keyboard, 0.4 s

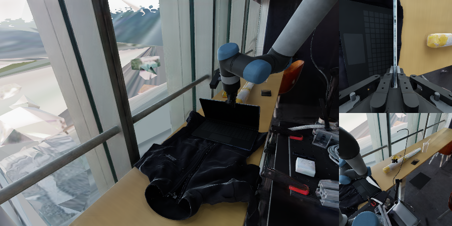R 284 324 756, 26 90 36, 52 -44 73, 5. Camera 510, -4 42 91, 100 9 0

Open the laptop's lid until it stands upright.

> d12 r8 w17 k6 j4 x5
